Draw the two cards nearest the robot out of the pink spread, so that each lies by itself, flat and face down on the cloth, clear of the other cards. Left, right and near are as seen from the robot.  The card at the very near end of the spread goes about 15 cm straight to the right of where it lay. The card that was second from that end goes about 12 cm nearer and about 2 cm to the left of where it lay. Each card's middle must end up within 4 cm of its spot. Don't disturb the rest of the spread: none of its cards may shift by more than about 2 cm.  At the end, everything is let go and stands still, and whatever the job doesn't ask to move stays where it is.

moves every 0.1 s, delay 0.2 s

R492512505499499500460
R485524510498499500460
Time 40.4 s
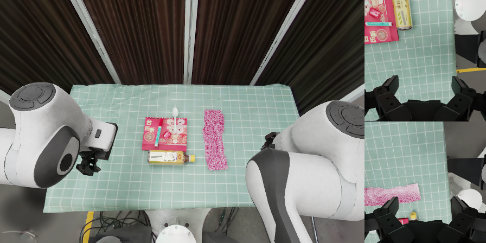C564 R568646286500600501488501401085e556561168 L442650294498600496487496401085e432561179

R477536514497498500460
R478535512497499500460
R476540513496499501460
R476542514496499501460
R474545516496499502464
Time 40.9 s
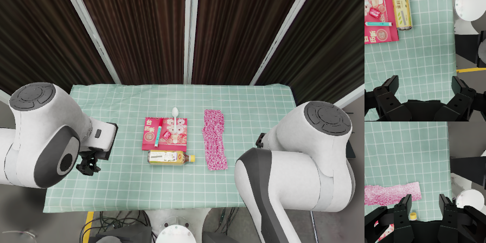C564 R563653289501600500491500400036e557559173 L442650294498600496487496401085e432561179

R478537512496500501479
R477539512496500501494
R477541512496499501500
R474544514496499502500
R479537511496500502500
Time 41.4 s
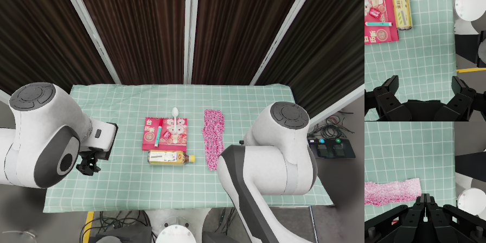C564 R556665294501600497493497400001e557556186 L442650294498600496487496401085e432561179

R479539511496500502499
R479541513496500501499
R476544515496499501499
R479536513496499501499
R479539513496499502499
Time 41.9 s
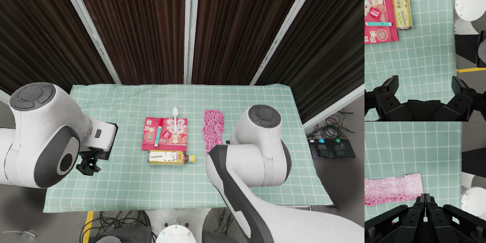C564 R549680297501600493495493400001e557554201 L442650294498600496487496401085e432561179

R480542514496499502499
R480545514496500501499
R482539511496500501499
R485537510496500501499
R488533509497499501499
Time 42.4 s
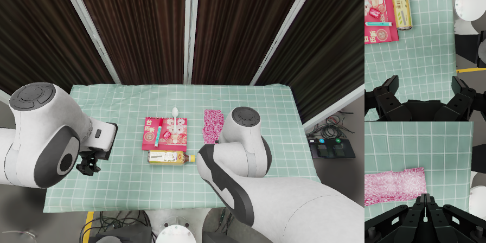C564 R544692300500599490496490401001e556555215 L442650294498600496487496401085e432561179

R491529508
R492526507
R492522505498499500499
R493519505
R494517505
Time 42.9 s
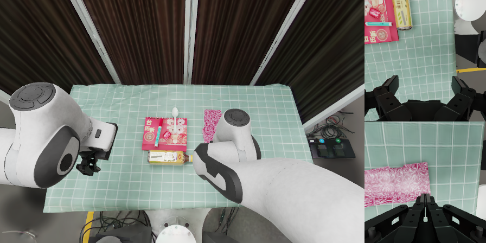C564 R542701302499599488497488401001e556557226 L442650294498600496487496401085e432561179

R494516505
R495516504
R495516504499499499499
R496514503
R496511503
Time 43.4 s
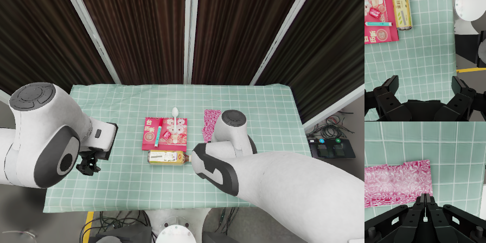C564 R541705303499599486498486401001e556558231 L442650294498600496487496401085e432561179

R497508503
R497506503
R498506503
R498505502
R498505502
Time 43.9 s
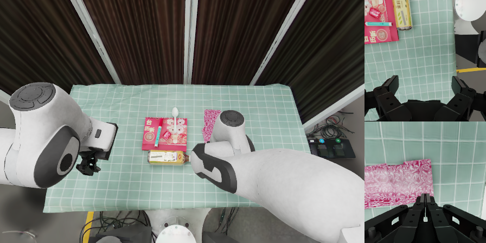C564 R540706303499599486498486401001e556559233 L442650294498600496487496401085e432561179

R499503501
hold
hold
hold
R501498499
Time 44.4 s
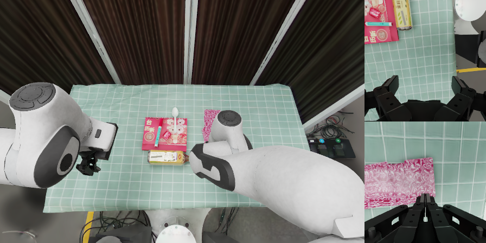C564 R540708304500599486498486401001e556560235 L442650294498600496487496401085e432561179

R501498499
R501498499
R501498499
R501498499
R501498499
R501498499
R504507500
R507513500
R509518501
R511522500
R511523499
R510521499
R507519499
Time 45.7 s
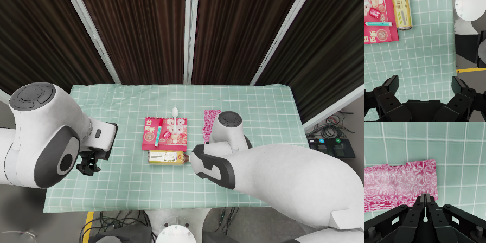C564 R541711304500599486498486401001e556561237 L442650294498600496487496401085e432561179

R505517500
R504516501
R504515501
R504512501
R504510501
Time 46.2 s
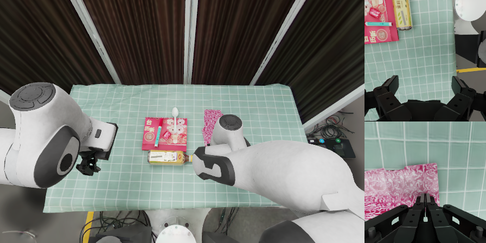C564 R542716304500599486498486401001e556563241 L442650294498600496487496401085e432561179

R504507502
R503506502
R503506502
R503506502
R503506502
R502505502
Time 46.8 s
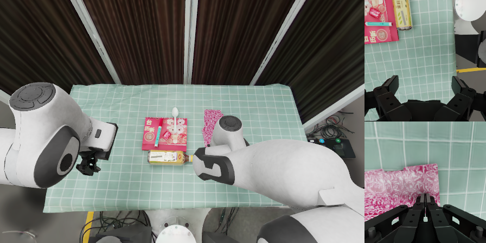C564 R543717304500599486498486401001e556563242 L442650294498600496487496401085e432561179

R501503502
R500503500
R500503499
R500503499
R500503499
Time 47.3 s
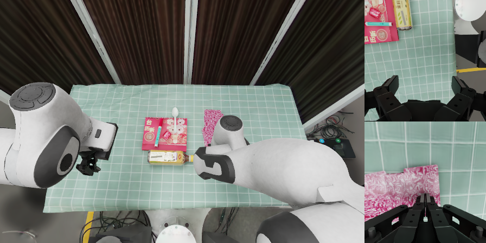C564 R544717305500599486497486401001e557564243 L442650294498600496487496401085e432561179

R500503499
R500503499
R500503499
R500503499
R500503499
R503501499
R506499500
R512500500
R517500500
R521500500
R523500500
R523500499
R522500499
R522501498
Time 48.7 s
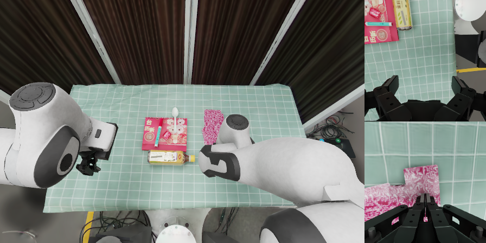C564 R550717306500599487497487401001e558564243 L442650294498600496487496401085e432561179

R521501498
R521502497
R521503497
R522504497
R522504496
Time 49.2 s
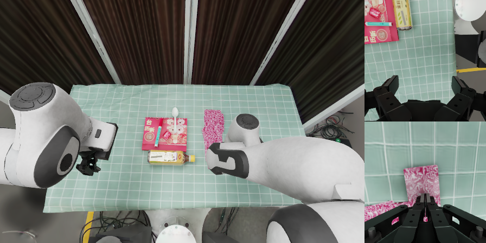C564 R558717306500599487497487401001e561564243 L442650294498600496487496401085e432561179

R521504496
R521504496
R521504496
R521503496
R520500497
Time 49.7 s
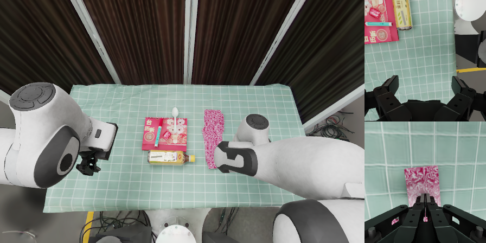C564 R566718305500599486497486401001e563564244 L442650294498600496487496401085e432561179

R500500500500500500499
R500500500
R497500500
R497500500
R497501500
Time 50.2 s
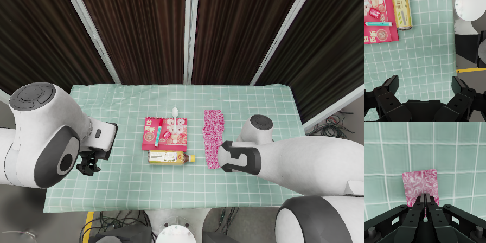C564 R568719305500599486496486401001e564565244 L442650294498600496487496401085e432561179

R497503500
R497503500
R497503500
R497503500
R497503500
R497503500
R497503500
R497503500
R497503500
R497503500
R497503500
R497503500
R497503500
R497503500
R500501500
R504499499
R510499499
R516499499
R523499498
R527500497
R529500497
R528500497
R526500497
R525500497
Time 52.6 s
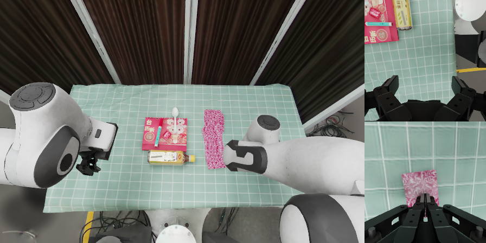C564 R575719305500599486495486401001e566565244 L442650294498600496487496401085e432561179

R523500497
R520500497
R514494497
R509488498
R506476498
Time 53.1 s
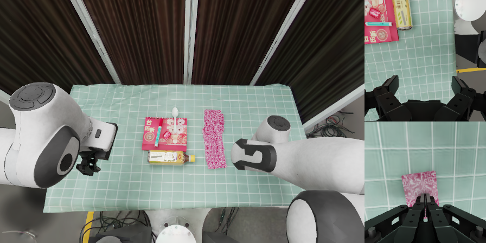C564 R582719305500599486495486401001e568565244 L442650294498600496487496401085e432561179

R504464498
R497460499
R490459499
R490466498
R490474496
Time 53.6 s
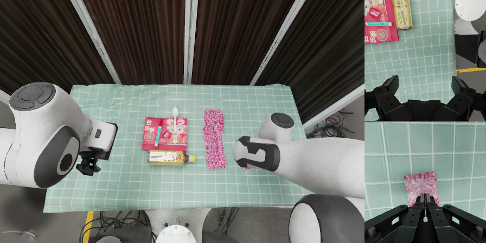C564 R583713306501599486496486401001e568563241 L442650294498600496487496401085e432561179

R492481494
R494485492
R494485492
R495485494
R495487495
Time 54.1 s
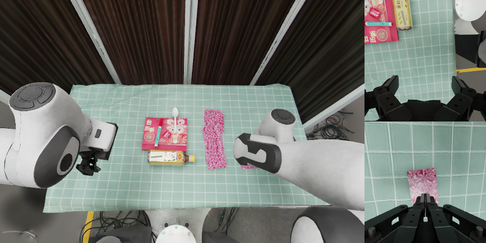C564 R581711306501599485497485401001e567562238 L442650294498600496487496401085e432561179

R497491496
R498495497
hold
R499502501
R500504502
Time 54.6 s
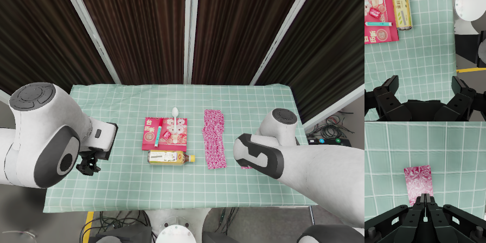C564 R580707304501599486497486401001e566560234 L442650294498600496487496401085e432561179

R500503503
R500503503
R501503503
R501503503
R501503503
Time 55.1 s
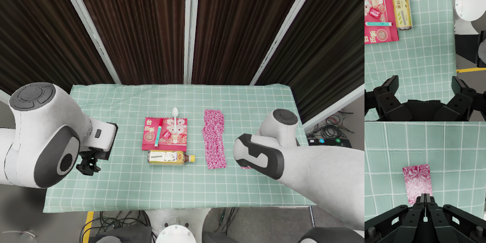C564 R580707304500599486496486401001e566560234 L442650294498600496487496401085e432561179

R501503503
R501503503
R501503503
R501502503
R501502503
R501501502
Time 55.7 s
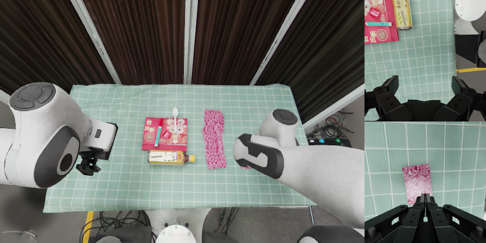C564 R580707304500599485497485401001e566560234 L442650294498600496487496401085e432561179

hold
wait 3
R486498501
R471497502
R465497502
R457496502
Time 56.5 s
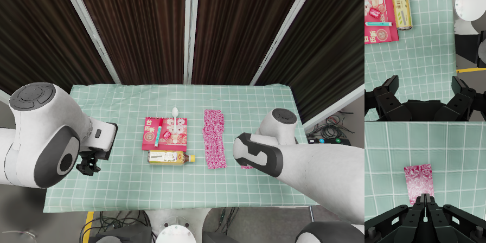C564 R578708305500599486498486401001e565560235 L442650294498600496487496401085e432561179

R453496501
R459496499
R457498499
R457500498
R462501498
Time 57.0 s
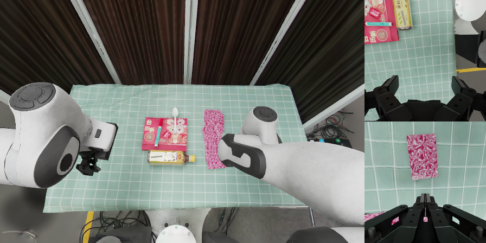C564 R563708307499599486499486401001e562560236 L442650294498600496487496401085e432561179

R465508498
R470513499
R475516499500502499499
R478517499
R483513500
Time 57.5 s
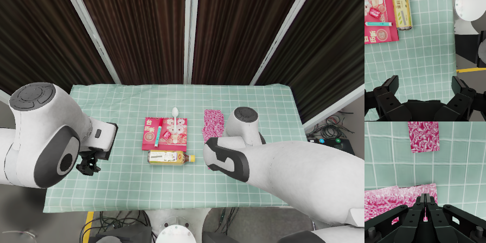C564 R550710307499599486499486401001e559561238 L442650294498600496487496401085e432561179

R489512501
R494511502
R497511501
R498509501
R498509501
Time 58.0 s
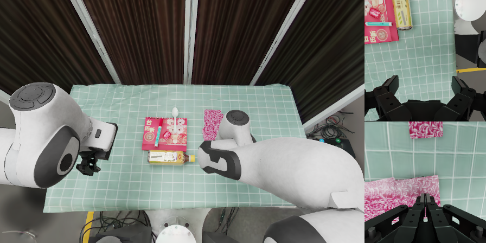C564 R547714307499599486500486401001e558563242 L442650294498600496487496401085e432561179

R498509501
R499509501
R499508501
R499506500
R500503501
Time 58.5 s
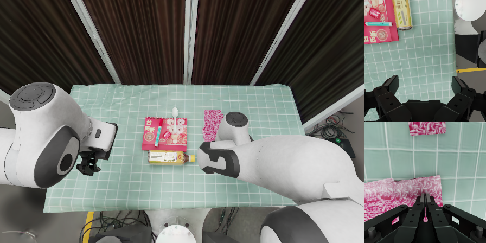C564 R546717307498599486499486401001e558564244 L442650294498600496487496401085e432561179

R500503500
R500503500
R500503500
R500503500
R500503500
R501503500
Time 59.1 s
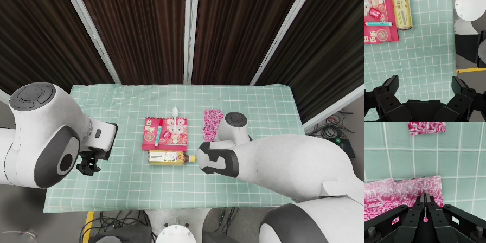C564 R546717307499599486497486401001e558565244 L442650294498600496487496401085e432561179

R501503500
R501503500
R501503500
R501503500
R501503499
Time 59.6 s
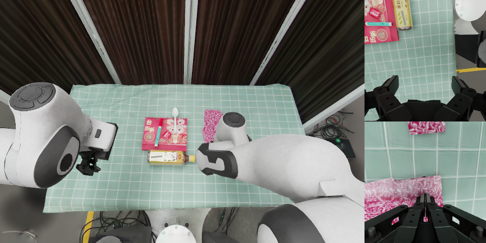C564 R546717307500599486497486401001e557564244 L442650294498600496487496401085e432561179

R501500496
R500498493
R499497486
R498497479
R497496472
R497496465
R496496459
R496496457
R497496456
R497495457
R497495457
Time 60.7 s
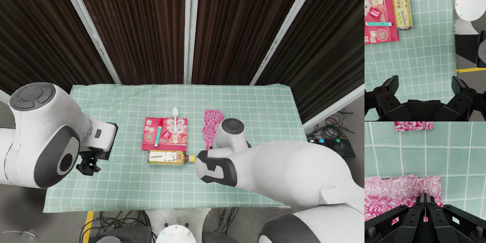C564 R545718300501599487498487401001e557563241 L442650294498600496487496401085e432561179

R496495457
R496495459
R496494459
R496493458
R496493456
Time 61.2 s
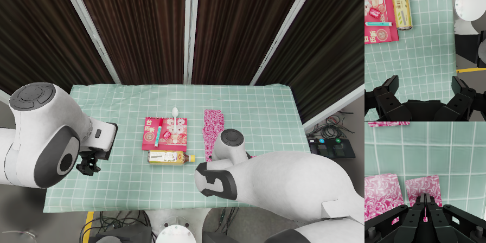C564 R544719292501599487499487401001e556561238 L442650294498600496487496401085e432561179

R496493456
R496493456
R497493457
R498493457
R499493460
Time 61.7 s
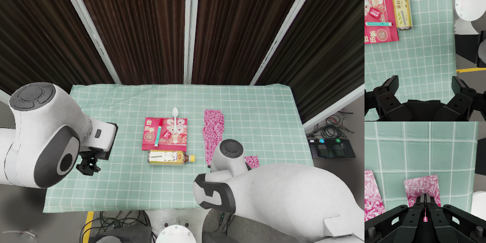C564 R542719282500599486498486401001e555559233 L442650294498600496487496401085e432561179

R500493464
R501488471
R502482477
R504469482
R506456487
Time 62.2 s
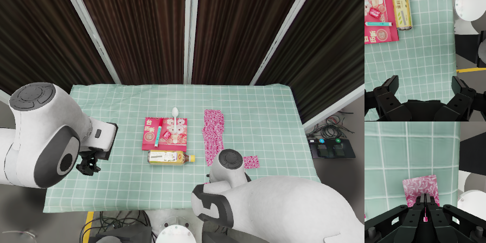C564 R541718275500599486497486401001e555557227 L442650294498600496487496401085e432561179

R511440489500499501540
R515430490501498501540
R522426489502498501540
R528427489503499502540
R536433487503499502540
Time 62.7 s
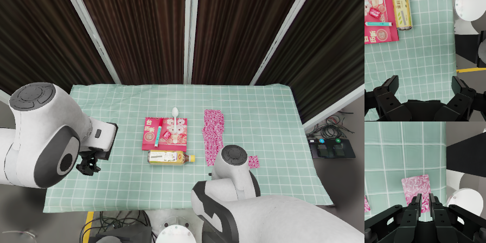C564 R543704275502599483497483401025e555555210 L442650294498600496487496401085e432561179

R542439485502499502540
R534458485502498501536
R523474485501498501523
R511488486501497501511
R506495485
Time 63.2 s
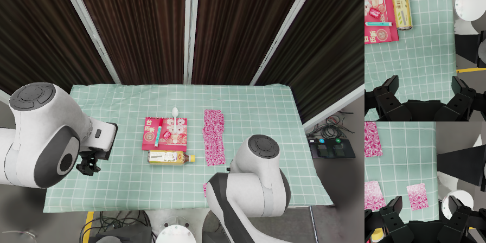C564 R554684275500599486496486401085e557555186 L442650294498600496487496401085e432561179

R505498485
R505497486
R505496489
R504494493
R502493497
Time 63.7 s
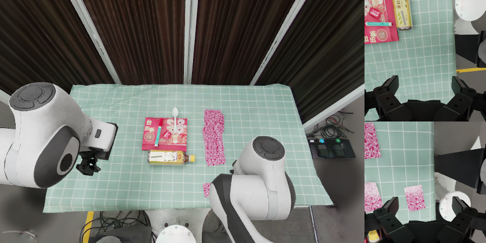C564 R554685272500599484498484401085e557556183 L442650294498600496487496401085e432561179

R500494500
R498496502
R498499502
R497501501
R497502501
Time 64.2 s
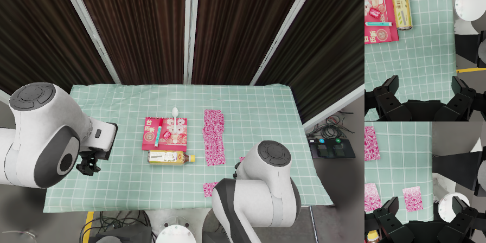C564 R556683271500599487499487401085e556558178 L442650294498600496487496401085e432561179

R498502501
R498502501
R498502501
R499502501
R499502501
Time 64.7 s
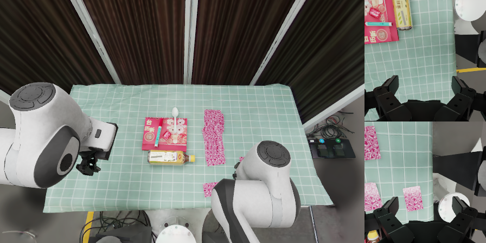C564 R555683271500599487499487401085e556558178 L442650294498600496487496401085e432561179

R500502501
R500502501
R500502501
R499501502
R499500502
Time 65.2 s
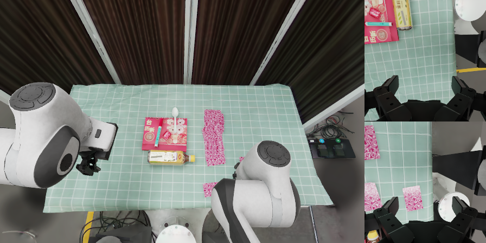C564 R555683271500599486498486401085e556557178 L442650294498600496487496401085e432561179

R499499503
R499498504
R500498504
R500499503
hold
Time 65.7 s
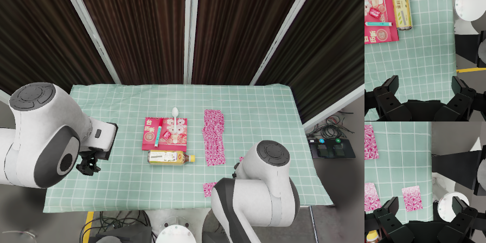C564 R555683271500599486499486401085e556557179 L442650294498600496487496401085e432561179

hold
hold
hold
hold
hold
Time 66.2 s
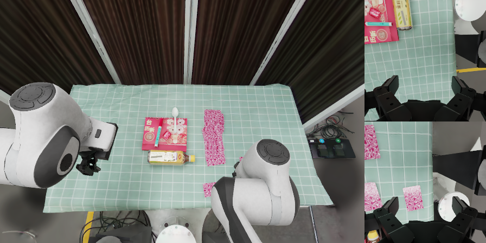C564 R555683271500599486499486401085e556557179 L442650294498600496487496401085e432561179

done
